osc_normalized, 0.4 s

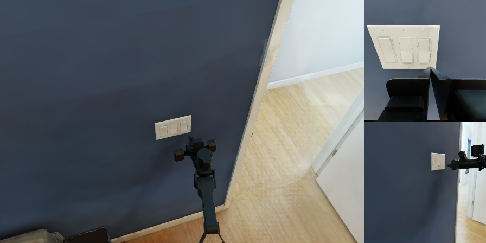R 569 -107 368, 100 0 -6, 0 -100 -1, 0. Camera -129 149 1377, 61 -19 -77, -30 -95 0

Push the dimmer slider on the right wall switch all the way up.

[0.040, -0.019, 0.008, -0.003, -0.016, 0.000, 1.00]
